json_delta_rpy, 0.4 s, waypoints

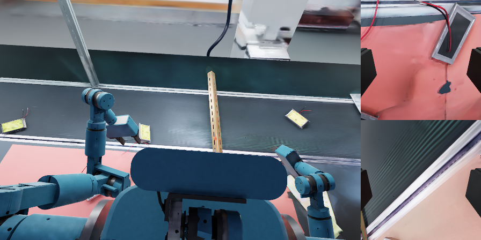R 490 -405 84, 73 12 -67, -45 -66 -60, 72. L 471 271 139, 5 -31 -95, -5 -95 31, 72. Camera -63 23 953, 64 3 -77, 7 -100 2

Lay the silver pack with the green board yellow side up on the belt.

{"right": {"position": {"x": 11.2, "y": 31.6, "z": 6.3}, "rotation": {"roll": 23.5, "pitch": 26.5, "yaw": -19.0}}, "left": {"position": {"x": 5.1, "y": -117.0, "z": 35.2}, "rotation": {"roll": -6.6, "pitch": -19.7, "yaw": -31.4}}}
